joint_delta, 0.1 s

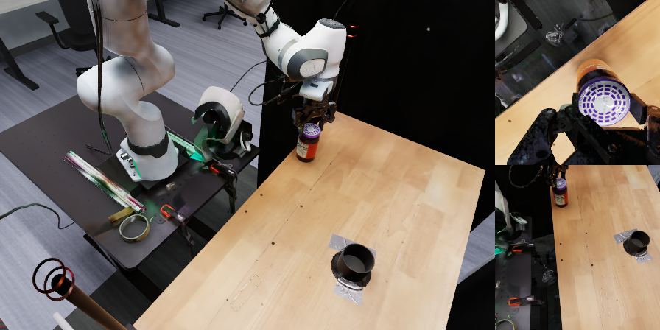R joints -1 14 49 -133 -21 143 97, 340 389 127, 1 -1 -100, 56 83 0, 67. Camera 664 -313 762, -44 51 -74, 76 65 0

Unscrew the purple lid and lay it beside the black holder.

R448520545492471503159460
